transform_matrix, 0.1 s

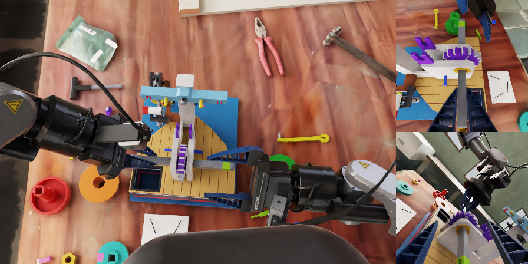R 280 -45 161, 15 99 0, 64 -10 77, 83. L 331 77 144, -11 -70 -71, -99 16 0, 14. Camera 134 -7 775, 37 -3 -93, -7 -100 0
right matrix: -0.756 0.636 0.155 0.280 0.121 -0.097 0.988 -0.045 0.643 0.766 -0.003 0.161; gripper: 0.083
left matrix: -0.106 -0.988 -0.114 0.331 -0.697 0.155 -0.700 0.077 0.709 0.005 -0.705 0.144; gripper: 0.014

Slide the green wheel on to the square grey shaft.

right gripper: 0.084
left matrix: -0.106 -0.988 -0.114 0.330 -0.697 0.155 -0.700 0.071 0.709 0.005 -0.705 0.144; gripper: 0.000
